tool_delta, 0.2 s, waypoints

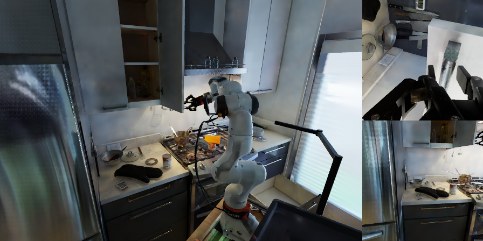R 19 333 1294, -95 31 -9, -29 -94 -19, 35. Camera 870, 0 33 94, 100 0 0

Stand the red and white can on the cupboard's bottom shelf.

R502503504499499499513
